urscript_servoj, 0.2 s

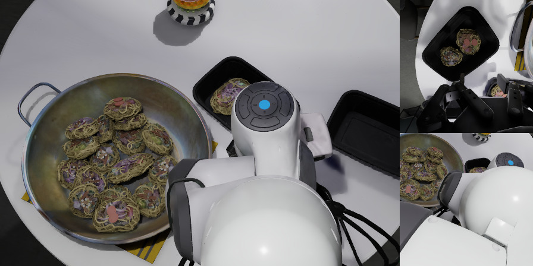R joints -14 14 -22 -136 -4 157 37, 436 -335 135, 5 -18 -98, 92 39 -2, 67. Camera 141 -13 1105, 40 -25 -88, -53 -85 0
servoj([-0.2435, 0.2435, -0.3782, -2.3658, -0.0670, 2.7393, 0.6390])
rq_move(60)

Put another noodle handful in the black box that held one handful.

servoj([-0.2358, 0.2731, -0.3349, -2.2795, -0.0416, 2.6594, 0.5864])
